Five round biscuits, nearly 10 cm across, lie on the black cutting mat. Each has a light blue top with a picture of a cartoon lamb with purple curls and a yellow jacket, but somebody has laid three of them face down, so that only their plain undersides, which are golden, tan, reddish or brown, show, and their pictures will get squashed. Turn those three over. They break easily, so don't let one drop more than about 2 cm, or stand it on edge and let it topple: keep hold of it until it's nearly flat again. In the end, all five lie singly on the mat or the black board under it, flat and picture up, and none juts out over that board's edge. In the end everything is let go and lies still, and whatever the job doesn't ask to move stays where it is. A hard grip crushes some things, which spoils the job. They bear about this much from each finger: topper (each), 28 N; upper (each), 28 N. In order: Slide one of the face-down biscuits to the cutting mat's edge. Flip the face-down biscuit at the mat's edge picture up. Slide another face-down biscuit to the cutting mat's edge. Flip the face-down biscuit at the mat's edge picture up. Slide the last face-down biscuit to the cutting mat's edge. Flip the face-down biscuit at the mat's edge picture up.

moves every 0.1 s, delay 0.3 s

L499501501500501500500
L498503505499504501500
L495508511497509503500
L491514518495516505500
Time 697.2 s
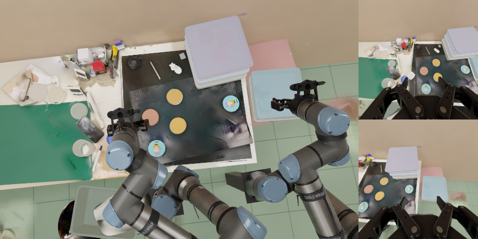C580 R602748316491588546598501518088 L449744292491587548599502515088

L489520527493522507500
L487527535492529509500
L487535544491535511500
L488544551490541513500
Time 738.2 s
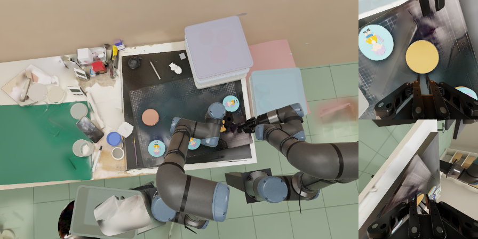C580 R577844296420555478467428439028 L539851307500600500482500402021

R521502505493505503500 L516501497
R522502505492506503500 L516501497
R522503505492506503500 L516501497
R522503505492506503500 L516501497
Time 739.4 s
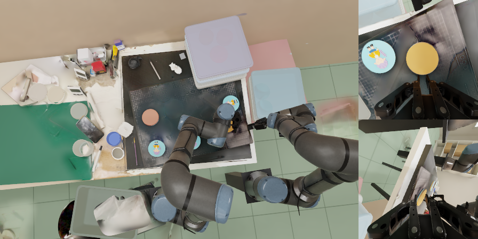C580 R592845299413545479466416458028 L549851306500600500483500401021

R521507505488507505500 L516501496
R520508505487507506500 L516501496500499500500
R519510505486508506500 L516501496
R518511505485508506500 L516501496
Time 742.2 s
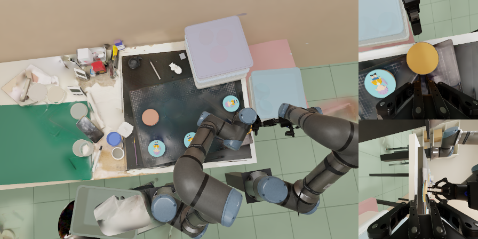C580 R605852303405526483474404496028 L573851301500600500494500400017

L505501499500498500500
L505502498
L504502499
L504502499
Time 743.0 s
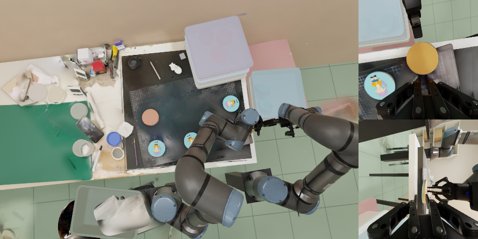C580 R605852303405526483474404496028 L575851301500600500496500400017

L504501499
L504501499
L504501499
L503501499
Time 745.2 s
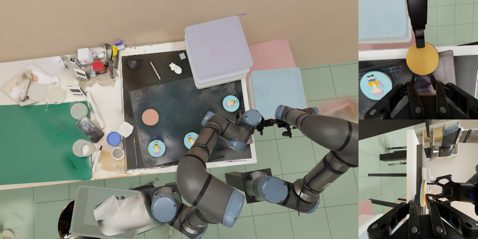C580 R600852302405526483474404496028 L578851299500600500507500400050

R494490498 L501500498501494500500
R495485499 L501500499501496500500
R496481499
R493481498
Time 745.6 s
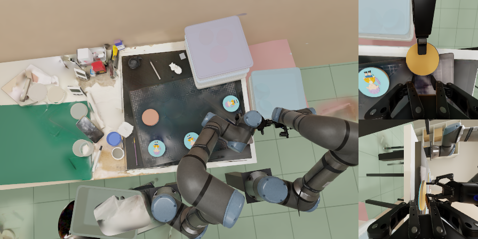C580 R597852302405526483474404496028 L578852298499600499515499401050

R491482498
R489486497
R488490497
R491493498 L494497499
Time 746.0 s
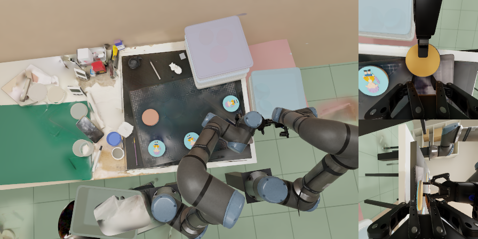C580 R595848301405526483474404496028 L578852298499600500518500402050

R493495498 L489496498
R495496499500500500483 L485492498
R496495499500500500483 L483489498
R497494499500499500483 L483486498500501500471
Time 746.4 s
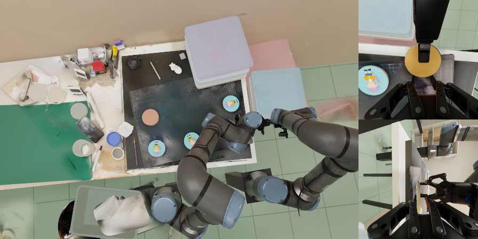C580 R593845301405526483474404496028 L578852297499600500519500402050

R497492499 L484484497499501500471
R497491499502499499491 L482488498499500500471
R496490499505498498500 L480492500
R496489499507498496500 L478495501500499500482
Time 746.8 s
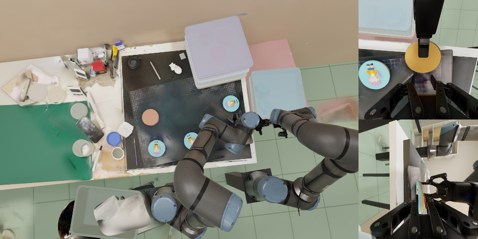C580 R592844301405526483474404496015 L574849297500600501518501402050

R496491499507498496500 L479498501
R496490499510497495500 L478499502
R496490499512496495500 L478500502
R496489499514495494500 L477500503
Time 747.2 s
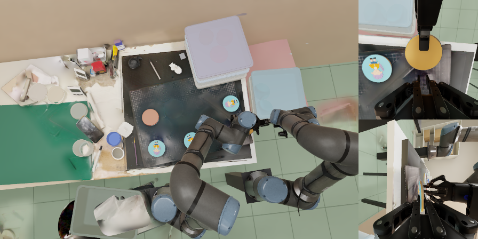C580 R591841301406528483473404492011 L570847297500600500519500402021

R497490499513496495500 L479500502
R497490499514495496500 L478500503499499500500
R497491499515494497500 L477500503
R497492499517493497500 L476500503
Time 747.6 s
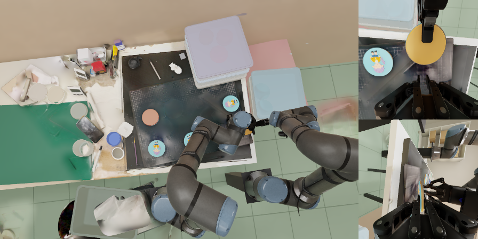C580 R590839300407534483469406483011 L565847297500600500519501402021

R498493499515494498500 L479500502
R498495499520492500500 L479500502
R499497499524490502500 L478500502500499500500
R499499499528488503500 L477500502
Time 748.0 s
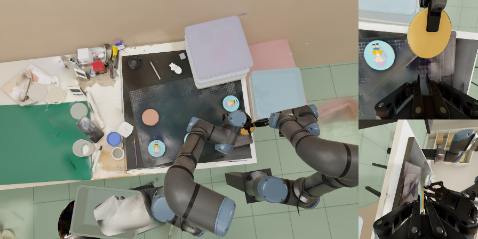C580 R589837300409538483468410470011 L559847298499600500520500402021

R500500499527488504500 L479500502
R500500499533485505500 L478500502
R500500499538483506500 L478500503
R500500499543480507500 L477500503500499500500
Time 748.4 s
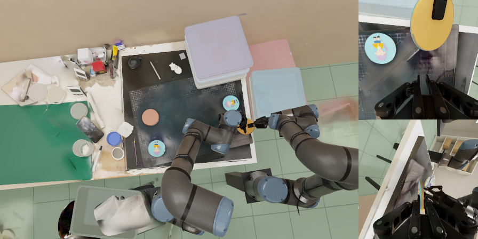C580 R589836300410540484472417451011 L554846298499600500520500402021

R500500499540482506500 L479500503
R500500499542481507500 L478500502
R500500499543480507500 L478500502
R500500499546479508500 L477500502500499500500
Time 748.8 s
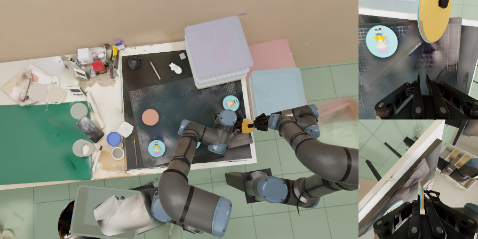C580 R589836300410541484484435426011 L549846299499600500521500402021

R500500499542481507500 L479500502
R500500500543480507500 L478501502
R500500500544480507500 L478501503
R500500500547479508500 L477501503500499500500
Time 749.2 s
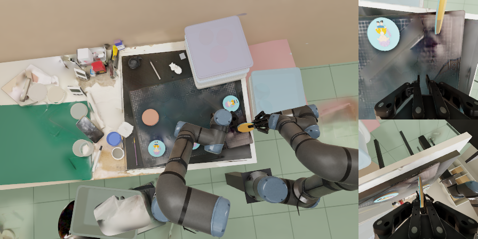C580 R589836300410541484501465406011 L544846299499600500522500402021

R500500500500500500500 L500500500
R500500500500500500500 L500500500
R500499500497501499500 L504500499
R500499500497501499500 L503500500
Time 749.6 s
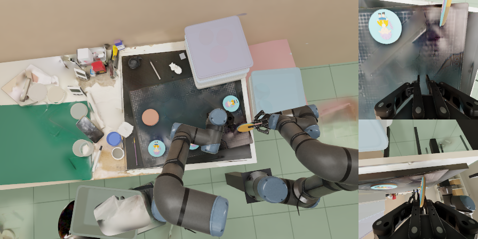C580 R589836300410540484512487402013 L539847299499600500522500403021

hold
hold
hold
hold
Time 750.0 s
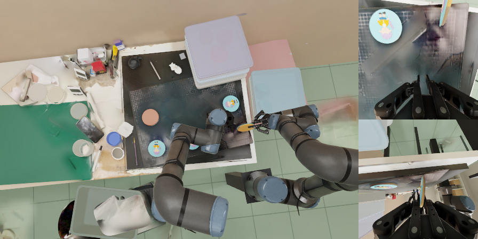C580 R589836300410540484512488402012 L539846299500600500523501403021

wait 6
L494500501
L488500501
L483500502
R500499500 L479499502
R500496500503499501500 L477499503
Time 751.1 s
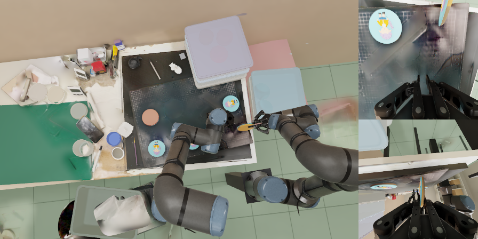C580 R589835300410541483512487402011 L539847299499600500523500403021

R500493500506498501500 L476499503
R500491500512495502500 L476499503
R500490500517493503500 L476499503500499500500
R501492500529487505500 L476499503
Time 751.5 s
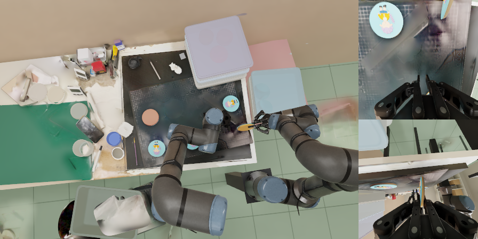C580 R589835300410541483513488402011 L535847300499600500523500403021

R501495500540482507500 L476499503
R501497500555475510500 L476500502500498500500
R501499500567470512500 L476500502
R500499500574467513500 L476500502
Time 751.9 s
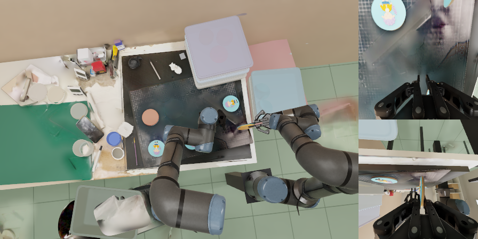C580 R589833300410541483519502402011 L529847301499600500523500403021

R500500500577466513500 L476499503
R500500501571468512500 L476499503
R500500500565471511500 L476499503
R495501498547478508500 L476499503501499500500
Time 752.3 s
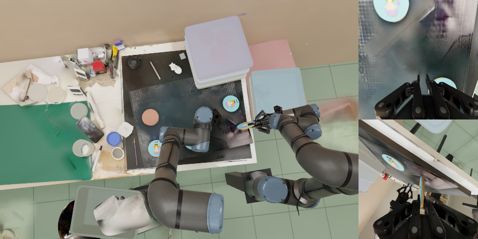C580 R589832300410540483537551423011 L523847301499600500524500403021

R490503495532485506500 L475499503
R485504493519490504500 L475499503
R485504492511494502500 L479499502
R483504491506495501500 L479500502500498500500
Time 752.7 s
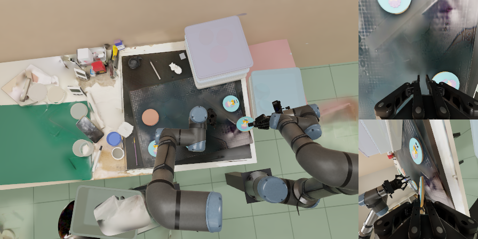C580 R589832300410540483544585471011 L518847302499600500525500403021

R481504491505496501500 L479500502
R480504490504496501500 L477500502
R482504491503496501500 L480499502
R482504491503496501500 L479499502
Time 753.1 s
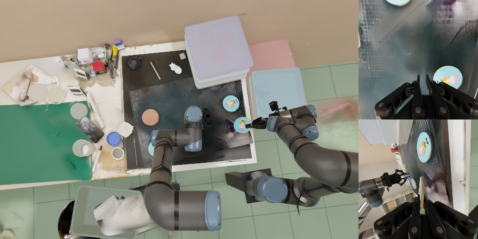C580 R586833298410540482543589484011 L513847302499600500525500403021

R481504491503496501500 L479499502
R480504490503496501500 L477500502
R482504491502497501500 L480500502
R482504491503497501500 L479500502500499500500
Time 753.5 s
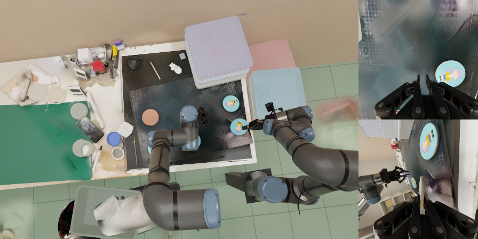C580 R581834296411540480543590489011 L507847303499600500527500404021

R481505490503497501500 L479499502
R480505490503496501500 L477499502
R482505491502497501500 L480499502
R482505491502496501500 L479500502501498500500
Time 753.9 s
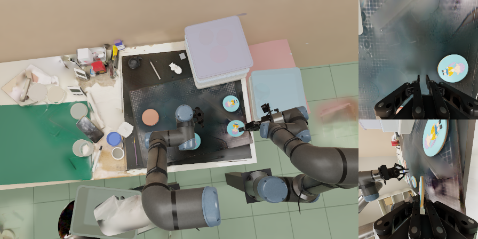C580 R576835294411540479542590492011 L502847303499600500527500404021

R481505490503496501500 L479500502
R480505490503496501500 L478500502
R483504491503497500500 L480499502
R482504490503497500500 L480499502
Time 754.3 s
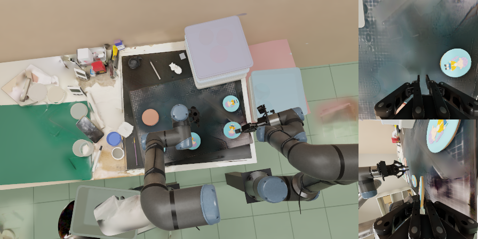C580 R572836292411540477542591495011 L498847304499600500527500404021

R482504490503497501500 L479499502
R480505489503496501500 L478499503
R482504491502497501500 L480499502
R482505491502496501500 L479499502500499500500
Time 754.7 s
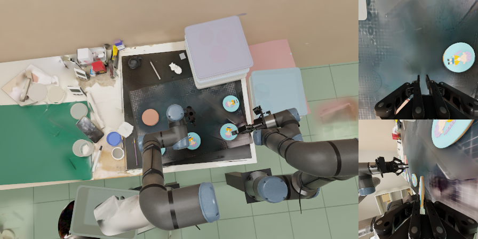C580 R567837289412540475541591500011 L492847304499600500529500404021

R481505490502496501500 L479499503
R480505490503496501500 L477499503
R483504491503497501500 L480499503
R482504490503497501500 L479500503500498500500
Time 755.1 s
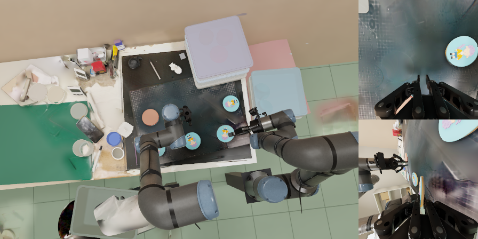C580 R563838287412540474541591503011 L488847305499600500529500404021

R482504490503496501500 L479500502
R480505489503496501500 L478500502
R483504491502496500500 L480500502
R482505490502497500500 L479500502
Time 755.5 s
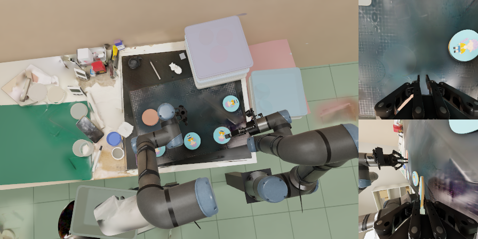C580 R558839285413540472540592507011 L482846305499600500530500404021

R482505490502497500500 L479500502
R480505490503496501500 L477500503
R483504491503497501500 L480500502
R487503493502497501500 L480500502500499500500
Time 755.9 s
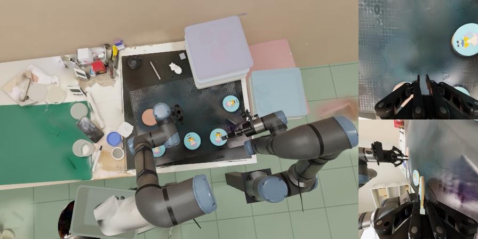C580 R555840283413540471539592510011 L478846306499600500531500405021

R492502495 L480500502
R496501497 L479500503
R498501498 L477500503500498500500
L477500503
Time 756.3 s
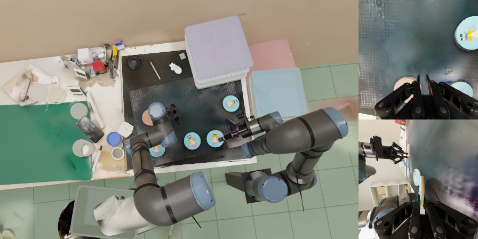C580 R550841281414540469538592514011 L472846306499600500531500405021

L476500503
L476500502
L476500502
L476500502
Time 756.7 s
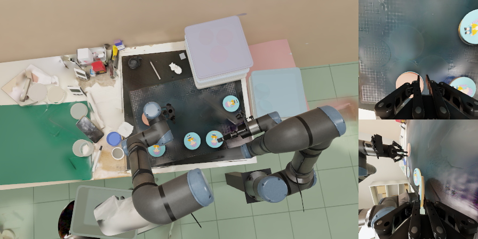C580 R549841280414540469538592514011 L468846307499600500532500405021

L476500503500499500500
L476500503
L476500503
L477500503500498500500
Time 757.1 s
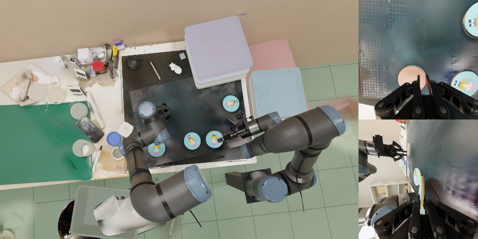C580 R549841280414540468538592514011 L461846307499600500532500405021

L477500502
L482500502
L483500502
L484500502
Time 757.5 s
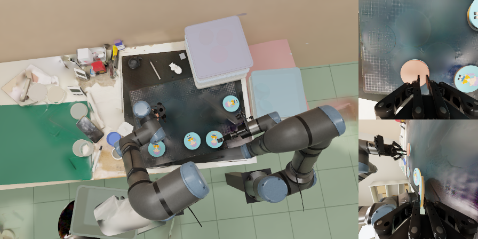C580 R549841280414540468538592514011 L456846308499600500533500406021

L485500501
L485500501
L486500501
L487499501
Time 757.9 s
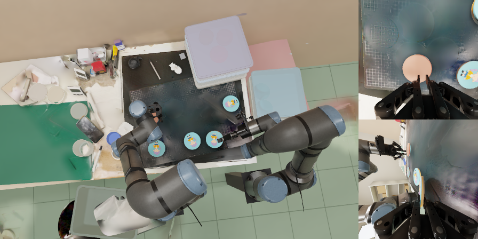C580 R549841280414540468538592514011 L451846308499600500534500406021

L488499501
L489500501
L490500501
L491500501500499500500
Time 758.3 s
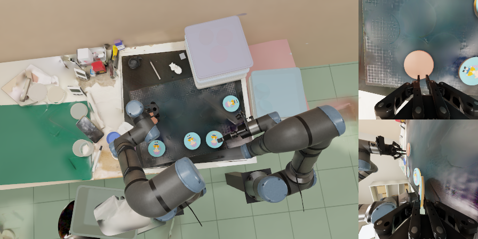C580 R549841280414540468538592514011 L448846309499600500534500406021

L491500501
L492500501
L493500501
L494500501
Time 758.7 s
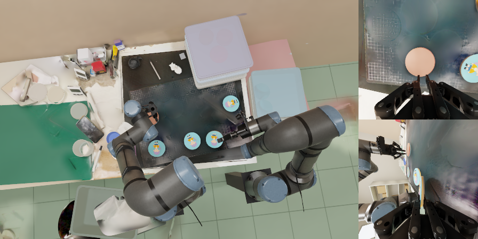C580 R549841280414540468538592514011 L446846309499600500534500406021

L494500501
L495500500
L495500500
L495500500
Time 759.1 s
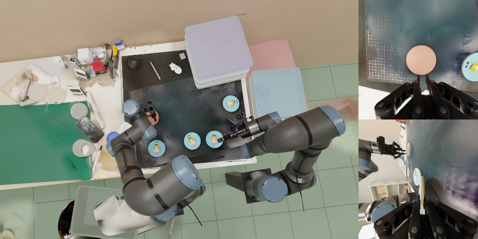C580 R549841280414540468538592514011 L444846309499600500535500406021

L495500500
L495500501
L496500501
L496500501
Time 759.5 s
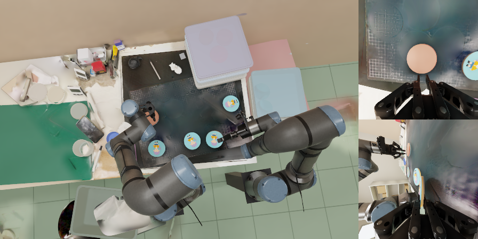C580 R549841280414540468538592514011 L443846309499600500535500406021

L496500500
L495500500
L495500500
L496500500
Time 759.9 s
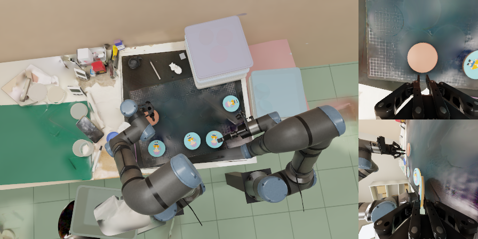C580 R549841280414540468538592514011 L442846309499600500535500406021

L497500500
hold
hold
hold
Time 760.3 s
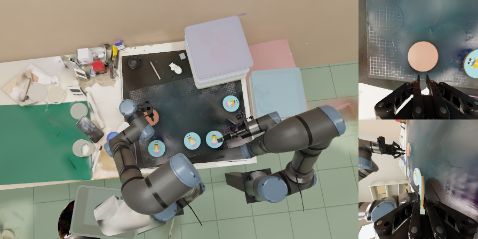C580 R549841280414540468538592514011 L441846309499600500535500406021

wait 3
R500504499 L500504499
R501509497 L500509498500499500500
R501510497 L500512498
R501511497 L501514498
R499507498501500497517 L502512499
R498504499502500494517 L504510500
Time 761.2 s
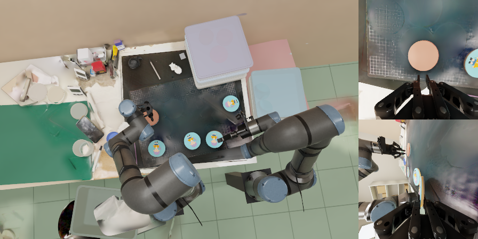C580 R549842280414540468538592514011 L440847309499600500535500406021

R501505501503500490517 L508507502
R504507504504500488517 L511505504
R508508507504500488509 L514503505500502500500
R511508509503500489500 L516501507500504500500
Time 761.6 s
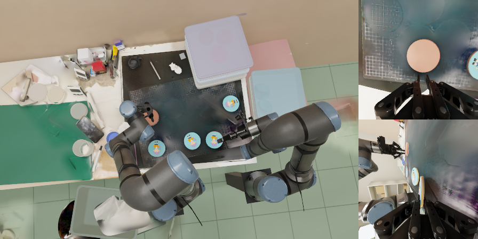C580 R549844280415542469539591515015 L440850309499600500536500407021

R513507510503500490500 L516501508500505500500
R514506511503500491500 L517500508500506500500
R515504510504500489500 L517500509500507500500
R515503509505500486500 L517500508500507500500
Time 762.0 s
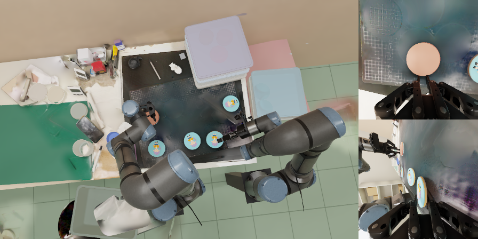C580 R550845281419550470547586517028 L443851310499600500535500406021

R515503508506500482500 L517500508500507500500
R515503507508500478500 L517500508500507500500
R516503507508500478500 L518500508500506500500
R517502506508501478500 L518500508500506500500
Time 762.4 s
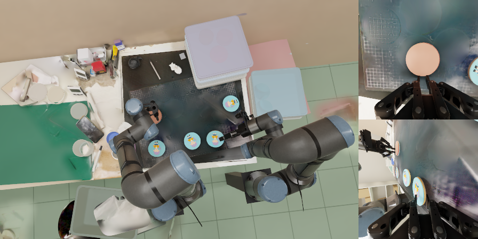C580 R554847283424559472556581520028 L447851312499600500530500404021

R517498506506501484500 L518500507500506500500
R517493506504501489500 L518500507500506500500
R514488505502500494500 L518500506500506500500
R511484504501500497500 L518500506500506500500
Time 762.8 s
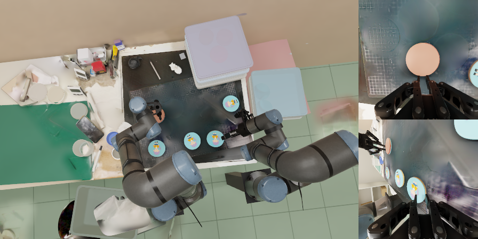C580 R558848285436573477569568525028 L451851314499600500525500403021

R507486503492511496500 L518500506500506500500
R504490502484522494500 L518500506500506499500
R502494501471539490500 L518500506500506499500
R501497500461552486500 L519500506500506500500
